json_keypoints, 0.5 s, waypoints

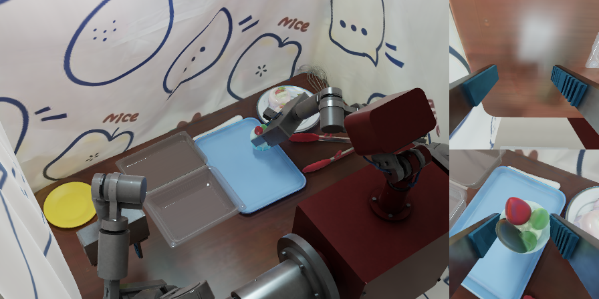R 521 -121 96, 52 25 -82, 43 -90 0, 59. L 369 381 89, -1 -1 -100, 1 -100 1, 74. Camera -305 516 1274, 54 -34 -77, -53 -85 0
{"right": {"points": [458.4, -150.5, 194.3, 503.5, -85.0, 96.1, 537.7, -156.6, 96.1]}, "left": {"points": [369.9, 382.3, 209.5, 369.5, 333.8, 90.1, 368.4, 427.8, 88.9]}}

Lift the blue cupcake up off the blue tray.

{"right": {"points": [427.8, -138.6, 264.5, 473.9, -74.1, 166.9, 506.6, -141.5, 166.6]}}
